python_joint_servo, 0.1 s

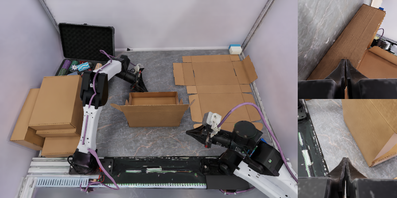R joints 45 14 29 -30 -21 -7, 100 -121 216, 38 89 -25, 92 -39 3, 0. L joints -14 146 115 -58 60 -9, 398 55 45, -20 -84 -50, 3 -51 86, 0. Camera -110 12 852, 49 3 -87, 1 -100 -3
right.servo_j([0.789, 0.244, 0.505, -0.525, -0.359, -0.116])
right.gripper.move(0.000)
left.servo_j([-0.241, 2.547, 2.004, -1.021, 1.043, -0.151])
left.gripper.move(0.000)

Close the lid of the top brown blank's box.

right.servo_j([1.321, 0.609, 0.491, -0.108, 0.350, 0.102])
